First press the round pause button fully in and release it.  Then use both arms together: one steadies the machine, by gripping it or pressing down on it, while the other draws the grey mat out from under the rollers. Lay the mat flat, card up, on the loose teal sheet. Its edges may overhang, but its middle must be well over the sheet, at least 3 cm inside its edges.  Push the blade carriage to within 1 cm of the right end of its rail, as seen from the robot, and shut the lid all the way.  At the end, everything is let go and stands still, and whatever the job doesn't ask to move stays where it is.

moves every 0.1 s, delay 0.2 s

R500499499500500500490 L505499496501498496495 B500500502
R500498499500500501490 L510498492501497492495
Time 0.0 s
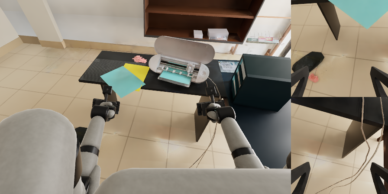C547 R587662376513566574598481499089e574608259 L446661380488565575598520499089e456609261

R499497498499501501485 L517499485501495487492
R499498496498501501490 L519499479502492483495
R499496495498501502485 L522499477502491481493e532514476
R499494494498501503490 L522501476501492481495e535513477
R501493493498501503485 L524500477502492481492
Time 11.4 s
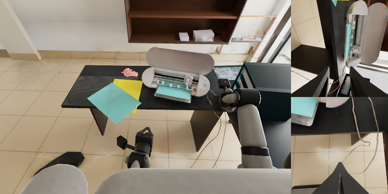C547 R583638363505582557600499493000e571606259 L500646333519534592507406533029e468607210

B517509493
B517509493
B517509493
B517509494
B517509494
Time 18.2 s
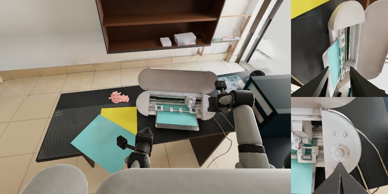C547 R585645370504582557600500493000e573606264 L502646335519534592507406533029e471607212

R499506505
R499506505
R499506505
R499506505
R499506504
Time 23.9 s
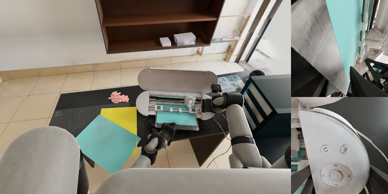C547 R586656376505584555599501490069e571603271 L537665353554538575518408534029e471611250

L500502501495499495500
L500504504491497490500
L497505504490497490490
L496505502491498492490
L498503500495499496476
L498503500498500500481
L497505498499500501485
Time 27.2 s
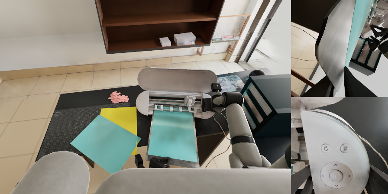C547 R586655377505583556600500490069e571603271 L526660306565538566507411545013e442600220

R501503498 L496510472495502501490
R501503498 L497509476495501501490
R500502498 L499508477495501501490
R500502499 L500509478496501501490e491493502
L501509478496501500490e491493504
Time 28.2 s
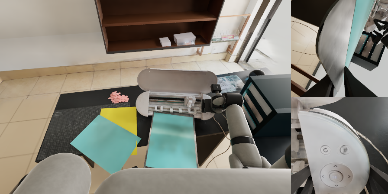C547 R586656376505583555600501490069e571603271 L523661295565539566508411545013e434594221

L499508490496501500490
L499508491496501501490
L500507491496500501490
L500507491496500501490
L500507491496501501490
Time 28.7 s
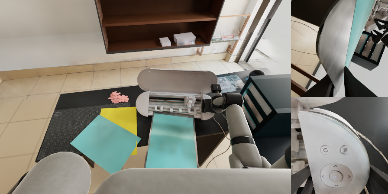C547 R586656376505583555600501490069e571603271 L523661294565539566507411545013e433593221

L500506492496501501490
L500506492496501501490
L500506493497500501490
L500505493
L500505493
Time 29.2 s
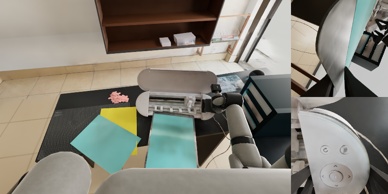C547 R586656376505583555600501490069e571603271 L523662294565540565508412546013e433593221

L500505493
L500505493
L500504493500501500490
L500503493503501499490
R501500500500500500514 L500499495510500498490
R501500500500500500511 L501494498516500497490
R500500500500500500518 L501489504520500496490e502501501
R500500500500500500511 L500486508522499496489e503503503
R500500499500500500506 L499485508523499496491
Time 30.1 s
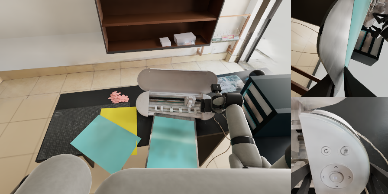C547 R586656377505583555600500490083e571603271 L523663289566528569506406533010e434593219

L500483507523499496493
R500495497 L494483499518499496494
R500492494 L486483495515499496500
R500487491500500500460 L475484496512499498500e482487508
R501489487498500500460 L467484499509499499500e475482513
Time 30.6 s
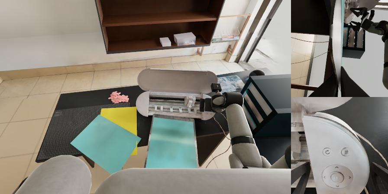C547 R586653377505582557600500491088e571604270 L521660286566505575500400506002e434592219

R501493488498500500460 L474482505508500498500
R496490492500499500460 L473482512507499498498
R493487493501499500460 L469482514507498497499
R492484495502499500460 L464483514507499498499
R493486500 L480484512507500498499e487488515
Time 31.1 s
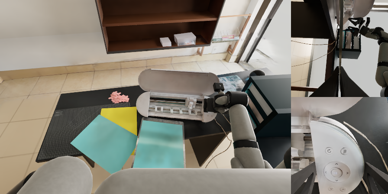C547 R586650371507584555599499489069e571605267 L505660283564504577501400505002e425585222

R487487504504497501490 L482483512507500498499e488489516
R480486505505496502490 L474483515507498497499
R475486505506496502490 L465484516507498499499
R478489505504496502490 L480485514507500499499
R473492506505495503490 L481483514507500498499
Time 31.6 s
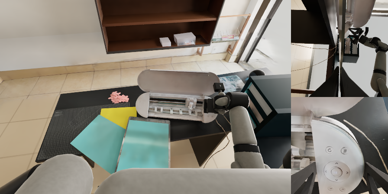C547 R585647369509582557599497490069e571607264 L489659284562505579502400505002e418578228

R466493508507494504490 L474482516507499497499
R459494508508493504490 L467482517507499498499
R463496506505493506490 L482482516507500498498
R461496506505493506490 L482482517507500497498
R460495507506493506490e487504496 L475480518507500496498
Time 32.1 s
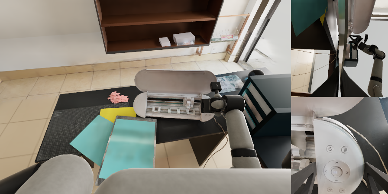C547 R580646370509578562600494493069e569608261 L475658286560506580503400505002e414571233

R454494508507492506490 L468479521508500498498
R460495507505493507490 L481481519508500499498
R461494507505493507490 L483482520508500497498
R461491508507493506490 L479481522507500496498
R464493506507494504460 L470480527508499498498
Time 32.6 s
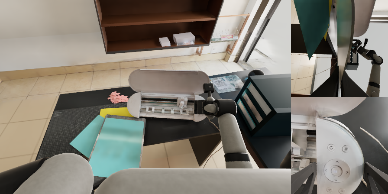C547 R571646372504574567600497498059e566609259 L463657289558506581502400506002e411566237

R480500502505497501461 L470485529507499498498
R479503501504497500479 L473491529505499497498
R500500500500500500500 L500500500500500500498
R500500500500500500500 L500500500500500500498
L503497502501501497498
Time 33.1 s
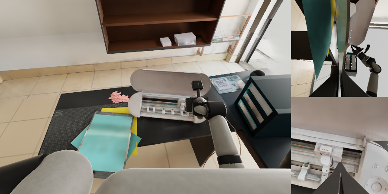C547 R558643375495567574600500506000e564610258 L447658295555509583506400507002e410564240

R491500500 L499491512505501498498
L505488512506501498499
L506488510505501498499
L506488510505501497499
L506489510505501498499
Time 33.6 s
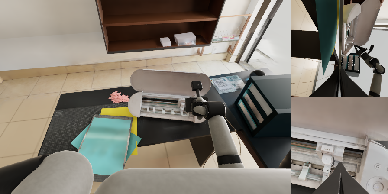C547 R557643375495567574600500506000e564610258 L447660293555512583504401511002e410564240

L505491508504501498499
L504493506503501499499
L502496503
L502498501
hold
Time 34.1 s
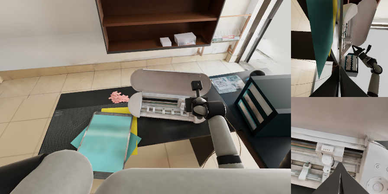C547 R557643375495567574600500506000e564610258 L447658295555509583503400509002e410564240

hold
R504499496499501500500
R508498492498503500500
R513497487495505500540
R516498484493506500540
R519500486492506501540
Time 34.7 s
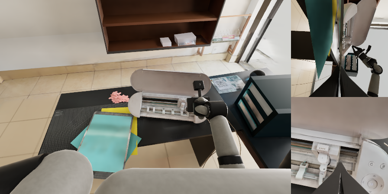C547 R561643373499569572600499502009e563610258 L447658295555509583503400508002e410564240

R519503487491506502540e491500505
R520504488490507502540e491499509
R519502491490507502533
R514503496493504501516
R508504500495502501506
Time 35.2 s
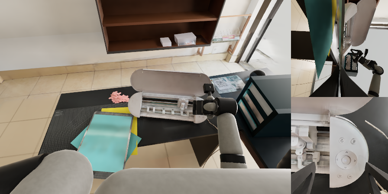C547 R573645366507581559599499490083e561610259 L448658295555509583503400508002e410564240

R501507500497501502500
R499507503
R496506505
R497506506
R498507508
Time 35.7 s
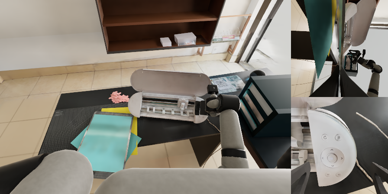C547 R576649366508583555599498487088e562609262 L448658295555508583503400508002e410564240

R498509509
R497506506
R497504506
R498504506
R498505506
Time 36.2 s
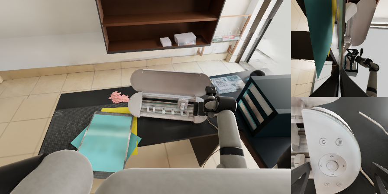C547 R576653369508583555599499487088e561608264 L448658295555508583503400508002e410564240

R498504506e494499505
R497502505e494499504
R497502505
R497503505
R498502504500500501465
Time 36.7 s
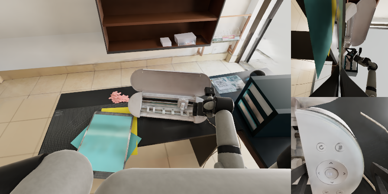C547 R577656370508583555599499487088e560608265 L448658295555508583503400508002e410564240

R498499503500500501465
R499497502501500500479
R502497502501500499485
R502497502500500499485
R501497502500500499485
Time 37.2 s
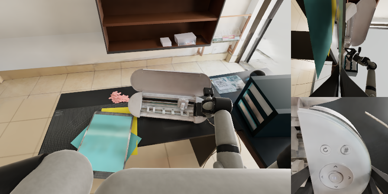C547 R575657371506584555599501488069e560608266 L448658295556508583503400508002e410564240

R501497502
R501497502
R501497502
R501497502
R501497502
R501497502
R501497502
R501497502
R501497502
R501497502
R502497503
R504497503
R507497504
R510497505
R514497506501499500490
R517497507
R500500500500500500490 B500500500
R500500500
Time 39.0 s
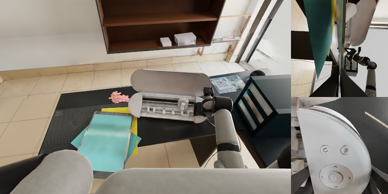C547 R576657371505584554599501489069e561608266 L448658295555508583503400508002e410564240

R495500497
R496500497
R498499499
hold
hold
